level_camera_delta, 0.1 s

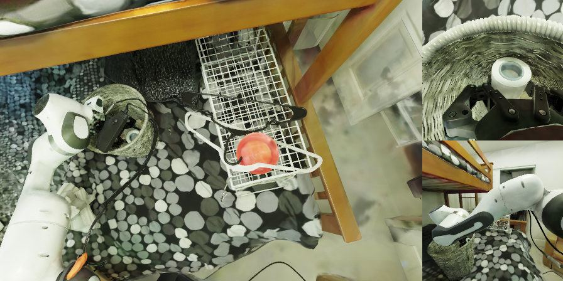R -305 899 260, 46 89 0, -55 28 -79, 62. Camera 1070, 1 97 26, 100 -1 0

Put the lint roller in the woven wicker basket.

R512506503499502500516
